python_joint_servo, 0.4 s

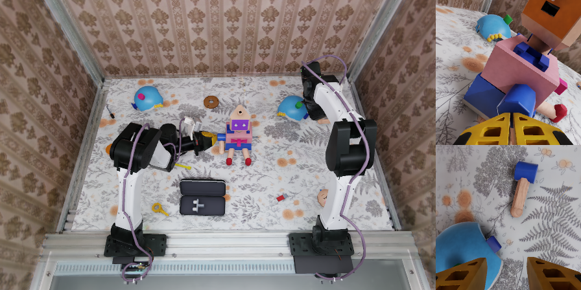R joints 2 118 100 -54 23 76, 465 -345 121, 29 -38 -88, -94 -27 -19, 31. L joints -18 128 46 72 55 -20, 384 44 63, 29 -95 -11, -82 -30 49, 0. Camera -154 6 958, 49 2 -87, 0 -100 -3
right.servo_j([0.042, 2.052, 1.739, -0.949, 0.396, 1.330])
right.gripper.move(0.031)
left.servo_j([-0.309, 2.241, 0.809, 1.255, 0.963, -0.345])
left.gripper.move(0.000)

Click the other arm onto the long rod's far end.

right.servo_j([-0.052, 2.324, 2.048, -1.215, 0.335, 1.439])
right.gripper.move(0.036)
